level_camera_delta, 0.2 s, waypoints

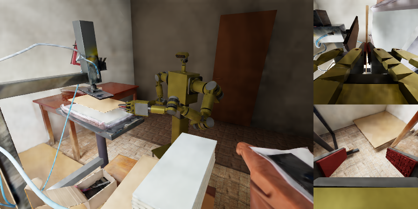R -440 877 1629, -65 66 -38, -51 0 86, 83. L -241 361 960, -96 1 29, 1 100 0, 3. Base. Camera 774, 0 34 94, 100 0 0

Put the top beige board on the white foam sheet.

R500500500 L493502500500500500497 B500500500
